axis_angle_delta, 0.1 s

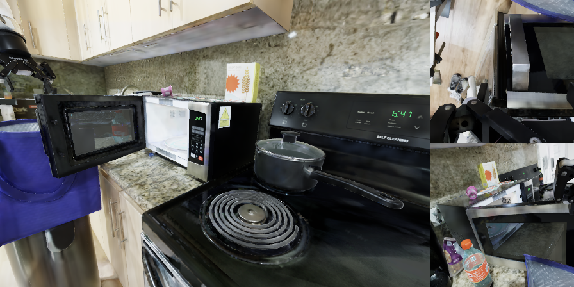R 339 320 290, 18 -46 -87, 93 36 0, 87. Camera 318 -464 313, 71 65 -27, 68 -73 6

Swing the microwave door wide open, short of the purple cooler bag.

position: 0.1 -0.2 0.0; rotation: 0.07 0.03 -1.00 0.2; gripper: 8.7
